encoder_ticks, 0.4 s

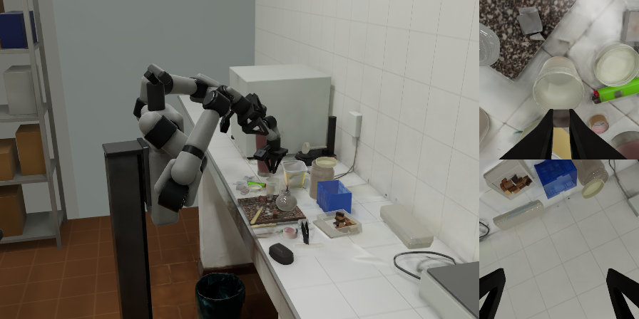R joints 43 74 126 -137 31 -39 -90, 277 -251 383, 78 4 -63, 29 86 41, 89. L joints -74 30 -74 -94 -14 -3 -76, 442 10 102, 0 0 -100, -52 85 0, 14. Camera -368 -1632 814, 35 87 -34, 93 -38 0
2532,2890,3480,491,2406,1606,1018,89,1204,2394,1205,977,1890,2013,1178,14

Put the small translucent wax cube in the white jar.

2532,2890,3480,491,2406,1606,1018,89,1225,2381,1198,994,1874,2007,1186,8
